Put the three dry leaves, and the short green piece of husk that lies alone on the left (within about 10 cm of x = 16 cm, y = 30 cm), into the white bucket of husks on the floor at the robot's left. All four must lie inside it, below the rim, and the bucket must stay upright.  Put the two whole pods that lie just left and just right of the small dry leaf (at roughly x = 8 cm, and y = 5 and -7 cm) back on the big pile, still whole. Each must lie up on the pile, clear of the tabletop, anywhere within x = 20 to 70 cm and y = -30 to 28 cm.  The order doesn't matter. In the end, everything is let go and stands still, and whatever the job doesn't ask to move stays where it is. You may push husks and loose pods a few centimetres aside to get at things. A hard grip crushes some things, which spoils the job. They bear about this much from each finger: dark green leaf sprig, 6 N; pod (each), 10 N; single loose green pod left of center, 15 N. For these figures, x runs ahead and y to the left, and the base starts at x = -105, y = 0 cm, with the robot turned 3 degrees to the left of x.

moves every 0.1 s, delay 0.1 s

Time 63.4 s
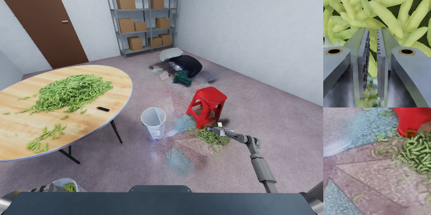C543 R606684389497569572600502503081e612627256 L323757281483598510556501583006e373622236 E500545

L499504503
hold
hold
hold
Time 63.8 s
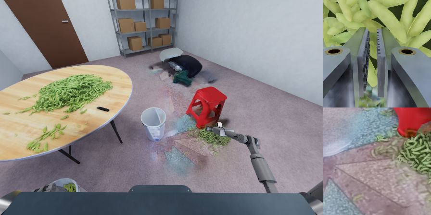C543 R606684389497569572600502503081e612627256 L323760281483598510556501583006e373622241 E500545

hold
L500500500501500501518
L500500500501500501518
L499500500500500500515
L500500500500500500505
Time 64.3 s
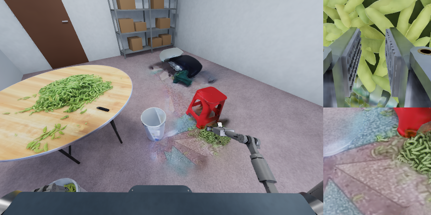C543 R606684389497569572600502503081e612627256 L322760282483598511556500583022e373622241 E500545

hold
hold
hold
L501486499499500499500
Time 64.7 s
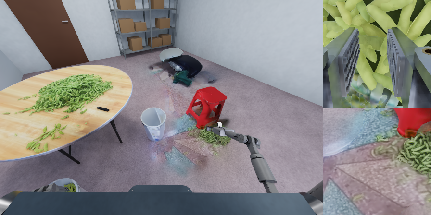C543 R606684389497569572600502503081e612627256 L322760282483598511555500583022e373622240 E500545

L503473498498501498500
L503459496498502497500
L505449495498502496500
L503444496498502497500
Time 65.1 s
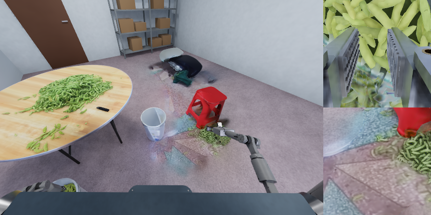C544 R606684389497569572600502503081e612627256 L324743281487599508557500582022e372619228 E500545

L502444496497502497500
L500440497497503496500
L497436498497503496500
L495434498497503496500
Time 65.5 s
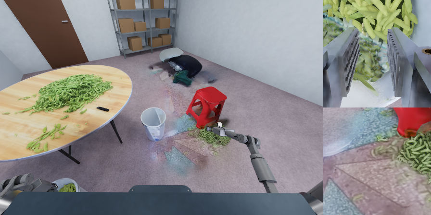C544 R606684389497569572600502503081e612627256 L326721280494600504559501581022e368614218 E500545

L495434500497503496500
L494434500497503497500
L494434500497503497500e468477496
L494434500497503496500e466476500
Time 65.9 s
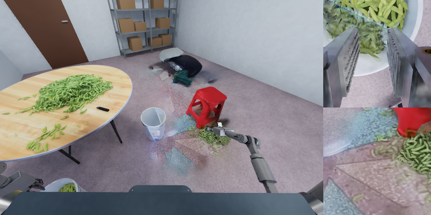C544 R606684389497569572600502503081e612627256 L325690279501600498563501578022e355605215 E500545

L493434500497503496500
L493434501497502497500
L493434501497503497500
L490435507497503497500
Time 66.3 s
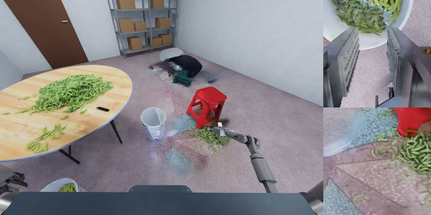C544 R606684389497569572600502503081e612627256 L323662278508599492566501575022e341595219 E500545

L487435512497502497500
L480441524498502498500
L474448533499501499500
L468462545502498501500
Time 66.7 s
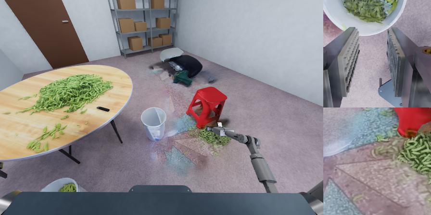C544 R606684389497569572600502503081e612627256 L317640284512599488568501574022e329585230 E500545

L464472551504496503500
L464485554504495504500
L463494556503495504500
L463498556503495504500
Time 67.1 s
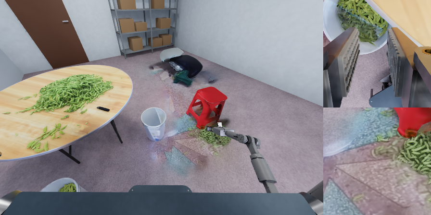C544 R606684389497569572600502503081e612627256 L302631305509599493563500578022e320576249 E500545

L463499557503495504500
L464500557503495504500
L465500557503495504500
L472506546502497503500
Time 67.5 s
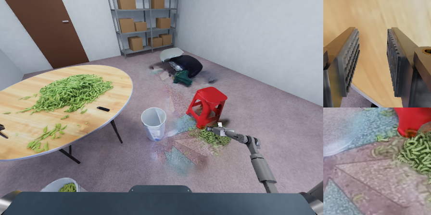C543 R606684389497569572600502502081e612627256 L286631328503600497557501583022e320569270 E500545

L479511537502498502500
L490517520
L498521508
L500517501
